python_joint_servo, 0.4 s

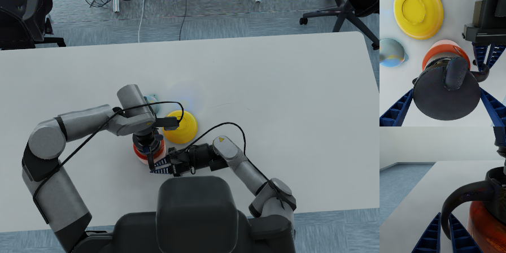R joints -32 -22 43 -63 60 -63 -18, 277 111 97, -19 96 -21, 98 19 -1, 12. L joints -105 54 -98 -100 -76 -66 -74, 374 124 205, 1 -1 -100, -98 -17 -1, 97. Camera 36 -15 1363, 31 -1 -95, -4 -100 0
right.servo_j([-0.566, -0.384, 0.743, -1.096, 1.053, -1.092, -0.310])
right.gripper.move(0.012)
left.servo_j([-1.838, 0.948, -1.712, -1.740, -1.330, -1.153, -1.295])
left.gripper.move(0.097)

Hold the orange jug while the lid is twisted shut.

right.gripper.move(0.000)
left.servo_j([-1.819, 0.928, -1.727, -1.732, -1.353, -1.136, -1.300])
left.gripper.move(0.070)
